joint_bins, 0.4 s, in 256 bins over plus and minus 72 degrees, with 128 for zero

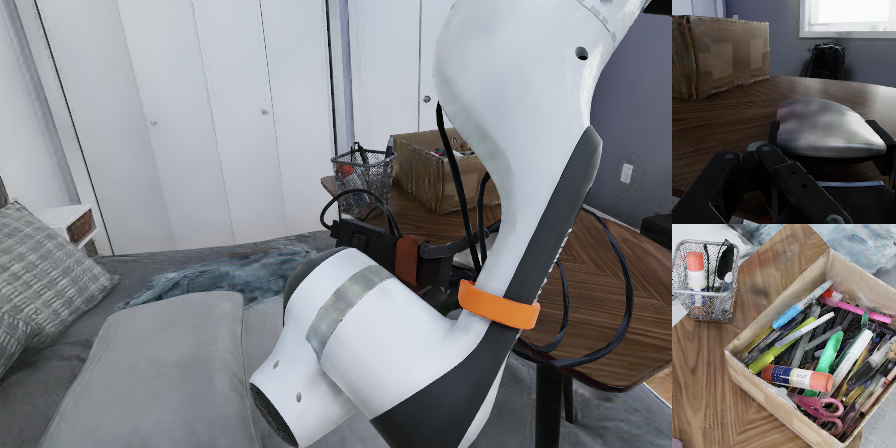R joints 22 39 33 -118 -80 61 -21, 453 164 25, 45 -89 3, -89 -45 3, 64. Camera 32 484 313, 87 -27 -41, -31 -95 -5

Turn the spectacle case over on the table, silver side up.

129 128 127 128 128 129 128 68
